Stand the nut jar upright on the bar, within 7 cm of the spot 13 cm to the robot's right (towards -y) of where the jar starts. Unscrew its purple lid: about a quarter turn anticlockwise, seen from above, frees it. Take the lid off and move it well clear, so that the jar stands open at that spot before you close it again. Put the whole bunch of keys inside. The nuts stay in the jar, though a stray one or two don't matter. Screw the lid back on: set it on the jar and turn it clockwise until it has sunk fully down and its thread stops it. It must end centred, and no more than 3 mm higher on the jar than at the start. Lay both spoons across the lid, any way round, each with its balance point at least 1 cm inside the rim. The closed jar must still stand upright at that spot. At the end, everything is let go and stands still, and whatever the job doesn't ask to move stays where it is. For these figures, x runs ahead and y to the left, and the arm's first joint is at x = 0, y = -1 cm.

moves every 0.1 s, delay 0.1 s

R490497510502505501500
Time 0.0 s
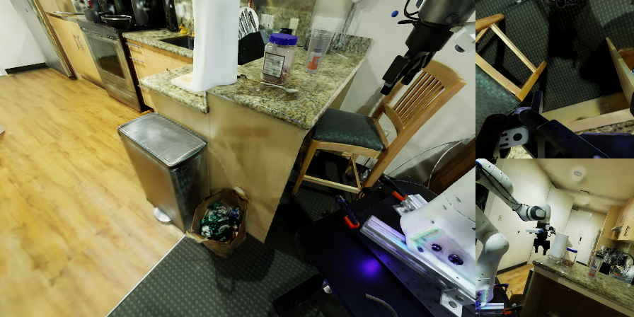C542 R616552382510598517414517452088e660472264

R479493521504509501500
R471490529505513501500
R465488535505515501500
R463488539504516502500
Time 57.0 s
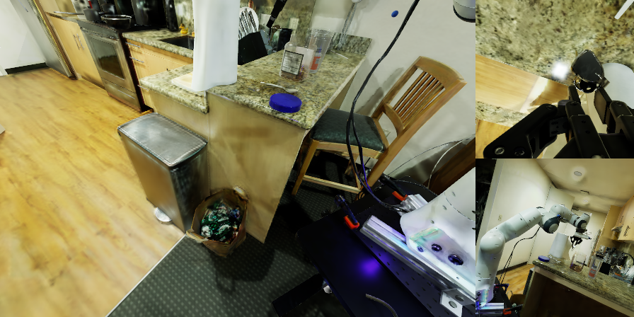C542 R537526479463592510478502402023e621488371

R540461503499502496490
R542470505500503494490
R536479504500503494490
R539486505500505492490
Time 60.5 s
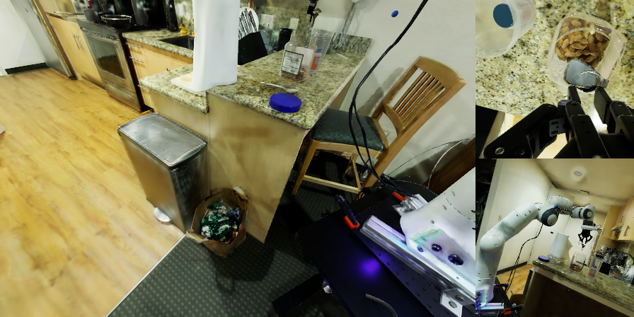C542 R574518483494598517458513410023e625482366

R496548504492500498490
R496546505493500498490
R496532504495500499490
R497527503495500499490
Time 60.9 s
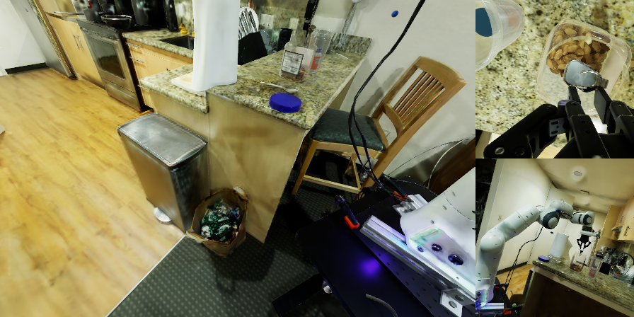C542 R573531483497599510459508409023e624485369

R497523503496500500490
R497521503496500500490
R497516502496500500490
R497515502496500500490
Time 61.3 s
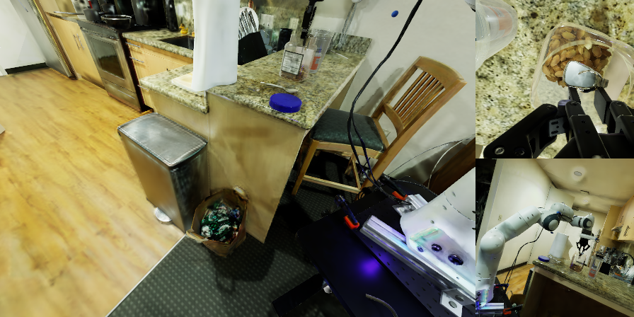C542 R573539483499600506459505409023e623488371

R497513502497500500490
R497512502497500500490
R498512502497500500490
R498509502
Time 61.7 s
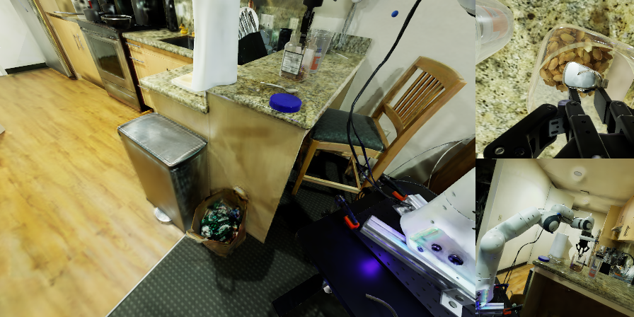C542 R573542483499600505459504409023e623489372

R498509502497500500490
R498509502497500500490
R497508502
R497507502
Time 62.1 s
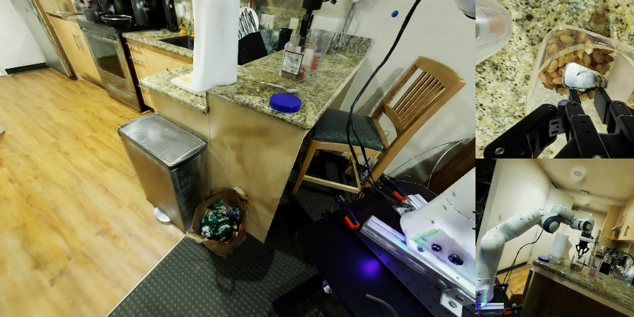C542 R573545483500600504459503409023e623490373

R498506502
R498504502
R498502502
R498502502498500501514
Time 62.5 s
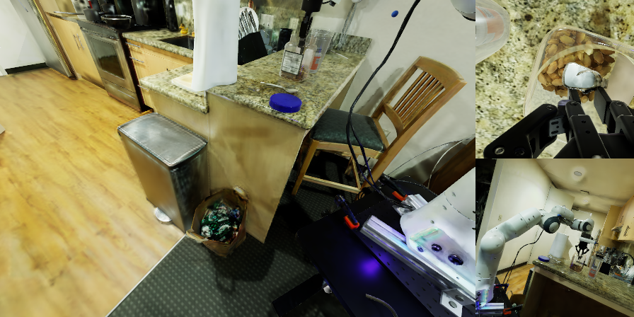C542 R573546483500600503459503409023e622491373

R498501502498500501512
R498501502498500501512
R498499503
R498498502
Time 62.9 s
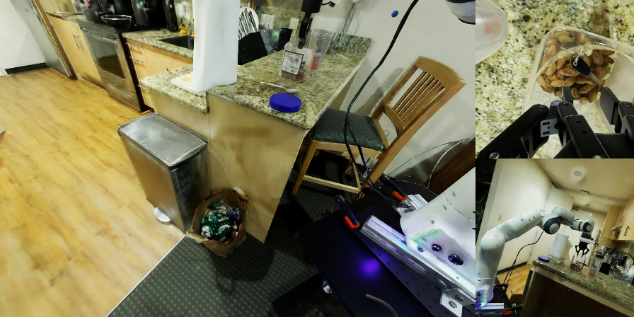C542 R573547483500600502459501409035e622492374

R498498502
R499498501
R500498500
hold
